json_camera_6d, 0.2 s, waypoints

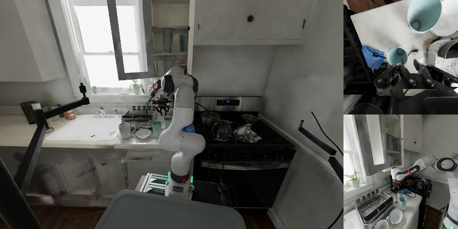R -77 3 1366, 12 92 37, -98 4 21, 40. Camera 705, 0 -92 -39
{"arm": {"position": [-0.077, 0.003, 1.366], "rotation": [-0.177, 0.385, -0.906, -0.977, 0.043, 0.209], "gripper": 0.040}}

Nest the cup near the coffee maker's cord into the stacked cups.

{"arm": {"position": [-0.075, 0.027, 1.372], "rotation": [-0.177, 0.385, -0.906, -0.977, 0.043, 0.209], "gripper": 0.033}}
